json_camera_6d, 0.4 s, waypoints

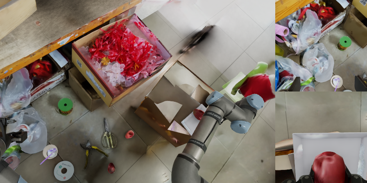R 462 166 1246, -26 39 88, -73 52 -44, 46. L -502 159 829, -27 -10 96, 96 0 27, 87. Camera 1525, 25 -39 -89
{"right": {"position": [0.462, 0.166, 1.246], "rotation": [0.636, 0.757, -0.148, -0.727, 0.525, -0.442], "gripper": 0.046}, "left": {"position": [-0.502, 0.159, 0.829], "rotation": [0.027, -0.995, -0.100, 0.962, -0.002, 0.272], "gripper": 0.087}}

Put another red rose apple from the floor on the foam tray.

{"right": {"position": [0.470, 0.174, 1.312], "rotation": [0.636, 0.757, -0.148, -0.727, 0.525, -0.443], "gripper": 0.005}, "left": {"position": [-0.502, 0.159, 0.829], "rotation": [0.027, -0.995, -0.100, 0.962, -0.002, 0.272], "gripper": 0.087}}
